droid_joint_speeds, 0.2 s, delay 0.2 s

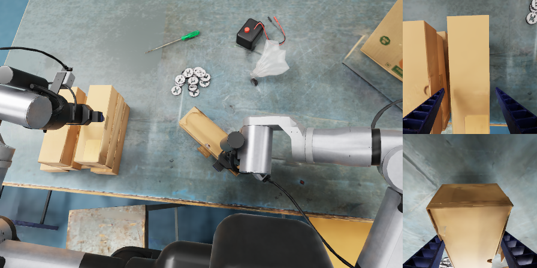R joints 60 -177 -85 -108 -99 55 129, 347 45 51, 13 16 -98, -79 62 0, 78. L joints 52 111 72 -92 106 81 77, 388 462 180, 34 2 -94, 4 -100 0, 85. Camera 135 29 870, 31 13 -94, 10 -99 -10

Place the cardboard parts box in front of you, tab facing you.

[0.39, 0.50, -0.11, 0.30, -0.35, 0.12, -1.78, 0.35, 0.00, 0.00, 0.00, 0.00, 0.00, 0.00, 0.00, 0.17]
